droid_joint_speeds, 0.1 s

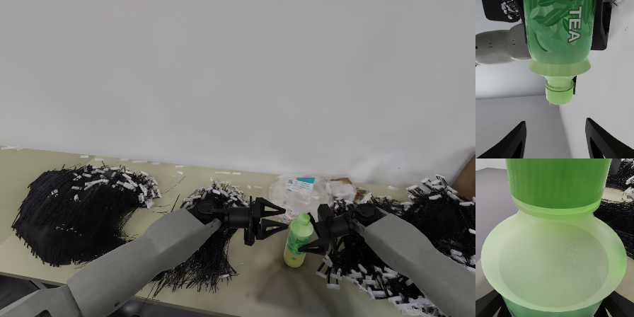R joints -29 -40 41 76 -33 7 77, 562 -118 114, -17 95 -26, 98 17 1, 62. L joints 40 36 -60 -86 -128 7 -50, 561 -61 210, -2 -100 0, 100 -2 -1, 51. Torso joints -310. Base. Camera 153 59 729, 79 0 -61, 1 -100 0

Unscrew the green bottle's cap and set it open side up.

[0.00, 0.00, 0.00, 0.00, 0.00, 0.01, -0.01, 0.76, 0.17, -0.05, -0.07, 0.05, 0.00, 0.02, 0.19, 0.45, 0.000, 0.000, 0.000, 0.00]
